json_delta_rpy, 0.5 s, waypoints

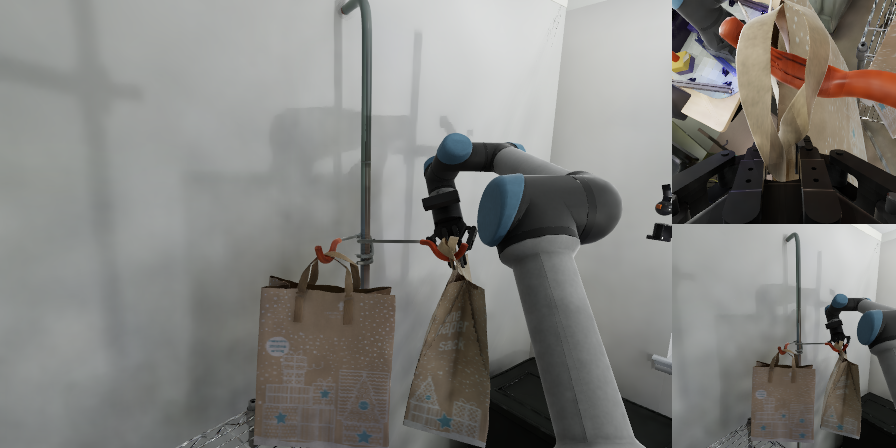R 521 -275 338, -49 37 -79, 85 43 -32, 16. Camera 44 609 596, 71 -68 -17, -69 -72 1

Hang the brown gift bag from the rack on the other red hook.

{"arm": {"position": {"x": 7.8, "y": -0.8, "z": -12.5}, "rotation": {"roll": -0.2, "pitch": 0.5, "yaw": 1.0}, "grip": 0.00}}
